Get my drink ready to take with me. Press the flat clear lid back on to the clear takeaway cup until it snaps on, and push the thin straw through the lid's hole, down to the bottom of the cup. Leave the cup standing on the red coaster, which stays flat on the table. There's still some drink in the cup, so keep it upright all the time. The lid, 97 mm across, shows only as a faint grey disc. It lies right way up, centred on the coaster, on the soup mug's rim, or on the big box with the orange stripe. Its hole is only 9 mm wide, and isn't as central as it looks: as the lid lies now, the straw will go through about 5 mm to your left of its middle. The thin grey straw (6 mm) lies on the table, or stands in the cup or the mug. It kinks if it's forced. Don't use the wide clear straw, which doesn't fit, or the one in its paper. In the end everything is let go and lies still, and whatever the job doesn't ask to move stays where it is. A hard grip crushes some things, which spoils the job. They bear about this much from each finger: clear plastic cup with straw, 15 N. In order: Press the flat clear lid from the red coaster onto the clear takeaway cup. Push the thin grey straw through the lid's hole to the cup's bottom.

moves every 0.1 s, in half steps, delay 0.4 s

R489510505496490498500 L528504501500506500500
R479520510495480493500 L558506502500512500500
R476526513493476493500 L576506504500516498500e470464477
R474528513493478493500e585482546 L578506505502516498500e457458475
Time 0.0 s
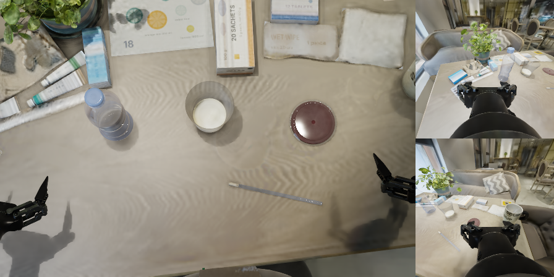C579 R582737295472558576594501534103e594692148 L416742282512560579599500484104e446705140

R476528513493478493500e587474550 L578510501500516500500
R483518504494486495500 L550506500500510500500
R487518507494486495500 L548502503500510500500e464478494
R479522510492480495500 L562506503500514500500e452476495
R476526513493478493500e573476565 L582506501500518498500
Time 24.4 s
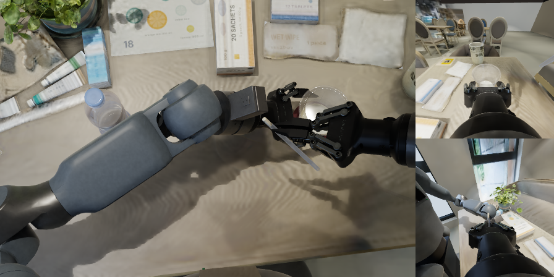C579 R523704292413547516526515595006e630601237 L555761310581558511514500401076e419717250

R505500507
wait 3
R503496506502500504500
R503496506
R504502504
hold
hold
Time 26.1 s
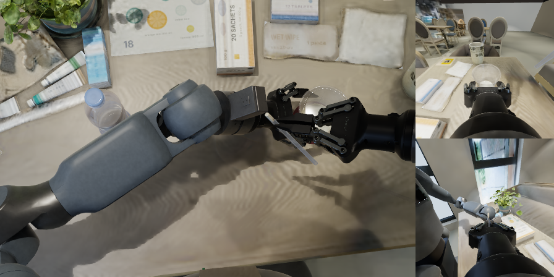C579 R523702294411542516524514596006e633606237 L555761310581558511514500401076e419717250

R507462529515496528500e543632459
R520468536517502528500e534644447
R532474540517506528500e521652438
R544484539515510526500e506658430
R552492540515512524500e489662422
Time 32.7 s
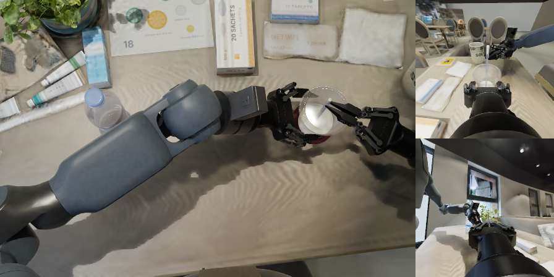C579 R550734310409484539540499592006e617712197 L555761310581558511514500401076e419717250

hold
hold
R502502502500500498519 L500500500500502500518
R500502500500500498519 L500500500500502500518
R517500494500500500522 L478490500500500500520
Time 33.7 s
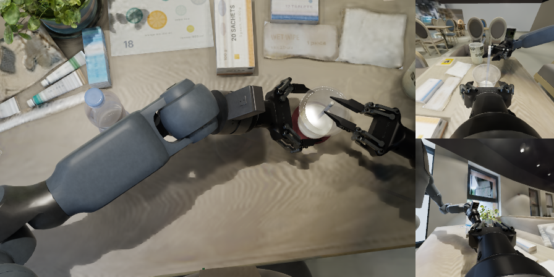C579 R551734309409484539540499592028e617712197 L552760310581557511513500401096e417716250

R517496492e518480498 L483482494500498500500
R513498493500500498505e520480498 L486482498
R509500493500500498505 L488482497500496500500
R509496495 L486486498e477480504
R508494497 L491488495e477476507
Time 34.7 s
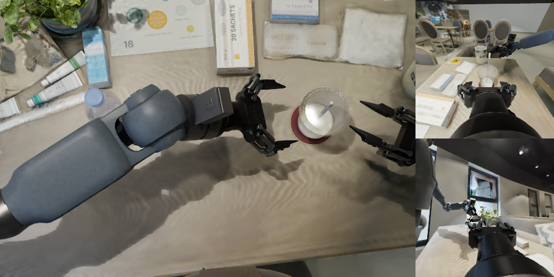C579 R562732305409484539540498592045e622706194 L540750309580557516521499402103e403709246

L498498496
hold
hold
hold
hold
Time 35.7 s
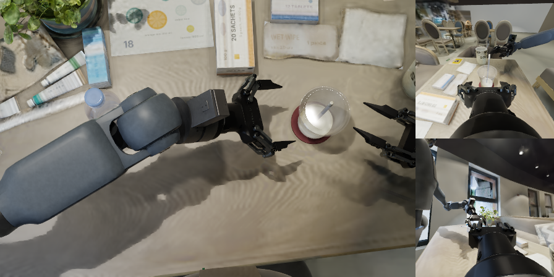C579 R563731304409484539540498592045e624704194 L538748308580557518522500402103e400706247

hold
hold
hold
hold
hold
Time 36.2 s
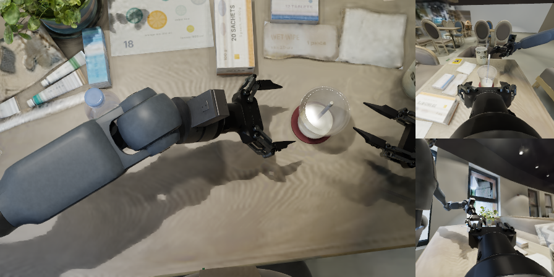C579 R563731304409484539540498592045e624704194 L538748308580557518522500402103e400706247

done
